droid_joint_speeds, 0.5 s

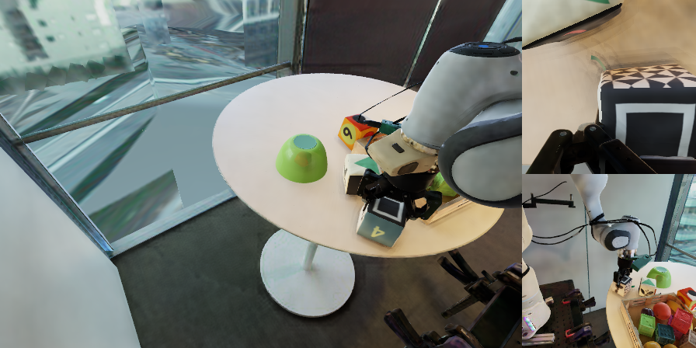R joints -11 9 13 -149 -3 158 -111, 439 29 53, 0 1 -100, -88 -47 0, 74. Camera 321 435 509, 58 -39 -71, -56 -83 1

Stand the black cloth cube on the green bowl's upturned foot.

[-0.01, 0.00, 0.00, 0.00, -0.02, 0.00, 0.02, 0.65]
